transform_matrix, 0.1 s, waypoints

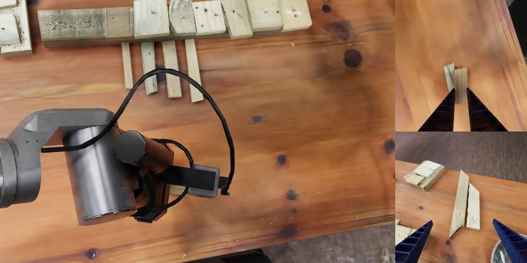R 533 -321 189, 76 21 -61, 27 -96 1, 103. L 208 71 19, -12 -41 -90, -96 27 0, 22. Camera 186 162 844, 12 -18 -98, -15 -97 16
right matrix: 0.585 0.271 0.765 0.533 0.171 -0.963 0.211 -0.321 0.793 0.008 -0.609 0.189; gripper: 0.103
left matrix: -0.243 -0.963 -0.119 0.208 -0.872 0.271 -0.409 0.071 0.426 0.004 -0.905 0.019; gripper: 0.022

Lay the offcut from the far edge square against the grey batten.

left matrix: -0.249 -0.961 -0.120 0.209 -0.869 0.277 -0.409 0.072 0.427 0.002 -0.904 0.030; gripper: 0.000
